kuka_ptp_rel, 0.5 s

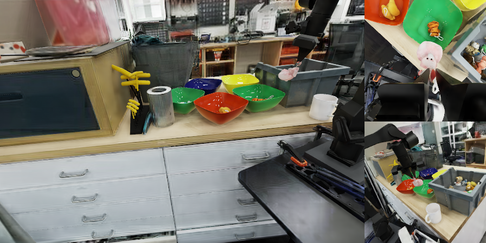R joints -22 83 92 -87 -6 -46, 259 -85 247, 23 1 -97, 42 -90 8, 8. Camera -187 571 393, 82 -32 -48, -40 -91 -8

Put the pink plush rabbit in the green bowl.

PTP_REL {A1 7.00, A2 12.20, A3 1.55, A4 5.83, A5 2.14, A6 3.91}
GRIP(2.4)
